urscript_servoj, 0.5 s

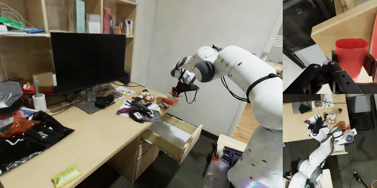R joints -34 71 -26 -61 52 144 -47, 641 546 64, 18 32 -93, -87 50 0, 41. Camera -580 163 603, 78 47 -42, 55 -83 11
servoj([-0.5990, 1.2342, -0.4585, -1.0714, 0.9119, 2.5090, -0.8274])
rq_move(136)

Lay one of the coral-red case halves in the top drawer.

servoj([-0.5948, 1.2082, -0.4536, -1.1093, 0.9170, 2.5132, -0.8492])
rq_move(251)
